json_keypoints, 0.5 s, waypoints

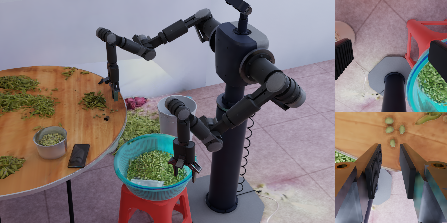R 595 -216 91, 1 1 -100, 7 -100 -1, 20. L 453 418 30, -5 2 -100, 66 -75 -5, 75. Camera 919 1472 1157, -29 -77 -56, -94 35 0
{"right": {"points": [593.2, -218.0, 210.7, 593.4, -196.5, 91.0, 596.1, -236.1, 90.5]}, "left": {"points": [458.9, 416.0, 150.0, 484.4, 382.5, 28.0, 421.4, 453.2, 32.3]}}

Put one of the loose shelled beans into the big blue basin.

{"right": {"points": [597.5, -221.2, 135.3, 595.0, -199.9, 15.5, 597.5, -241.0, 15.2]}, "left": {"points": [458.9, 415.8, 150.1, 484.2, 382.4, 28.1, 421.3, 453.2, 32.5]}}
